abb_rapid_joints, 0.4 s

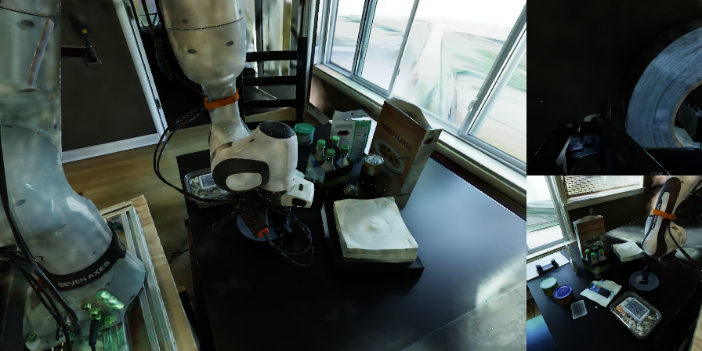R joints 0 24 -3 -152 17 176 -19, 396 -46 30, 1 0 -100, -1 100 0, 66. Camera 152 -407 626, 38 66 -65, 86 -51 -1
MoveAbsJ [0.4,24.3,-3.3,-152.1,17.1,176.1,-19.5], vmax, fine, tool0;
g_MoveTo 65.6;

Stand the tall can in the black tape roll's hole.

MoveAbsJ [12.2,10.8,-16.2,-151.9,9.2,162.9,-10.6], vmax, fine, tool0;
g_MoveTo 88.1;
